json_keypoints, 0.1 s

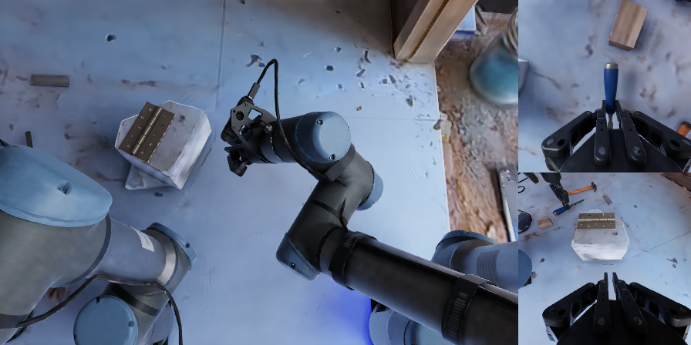R 366 90 178, 23 53 -81, 91 -41 0, 12. L 329 584 52, 0 -1 -100, -35 94 -1, 21. Camera 74 16 973, 29 2 -96, 3 -100 -1
{"right": {"points": [338.1, 26.1, 276.1, 351.8, 96.4, 178.5, 380.6, 83.5, 178.4]}, "left": {"points": [329.0, 586.1, 172.4, 321.9, 603.5, 52.1, 336.2, 565.2, 52.7]}}

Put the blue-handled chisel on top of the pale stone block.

{"right": {"points": [337.9, 26.0, 276.0, 351.4, 96.4, 178.4, 380.8, 83.4, 178.3]}, "left": {"points": [332.7, 557.7, 230.1, 329.6, 565.9, 110.0, 336.6, 547.2, 110.2]}}
